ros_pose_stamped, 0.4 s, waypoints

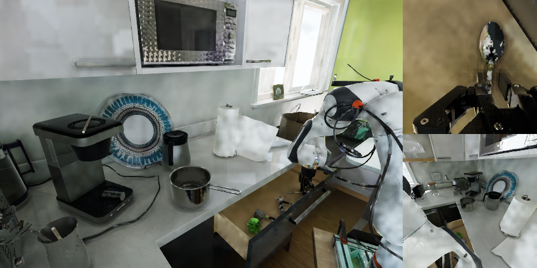R 190 -532 -152, 0 0 -100, -37 93 0, 26. Camera 327 536 547, 40 -85 -36, -91 -42 0
pose: {position: {x: 0.1902, y: -0.5320, z: -0.1524}, orientation: {x: -0.187, y: 0.982, z: -0.001, w: 0.001}}
gripper: {position: 0.0261}

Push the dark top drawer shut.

pose: {position: {x: 0.1812, y: -0.5211, z: -0.0012}, orientation: {x: -0.157, y: 0.988, z: -0.002, w: 0.005}}
gripper: {position: 0.0262}
